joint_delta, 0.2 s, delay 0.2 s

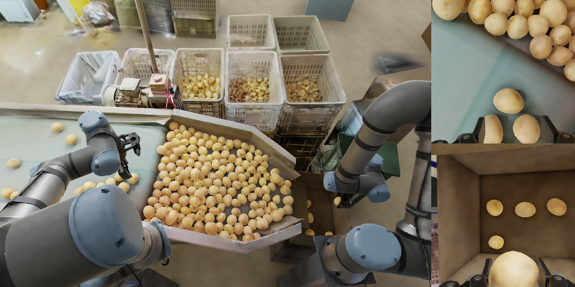R joints -101 -138 -140 -4 96 -91, 277 -549 -215, -19 13 -97, 96 -18 -21, 49. L joints -68 -79 -137 -53 90 91, 363 384 88, 0 -1 -100, -94 -34 0, 64. Camera -123 36 950, 56 -1 -83, -6 -100 -3

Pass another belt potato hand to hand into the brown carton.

R510445512544484514460 L502496496509501503501
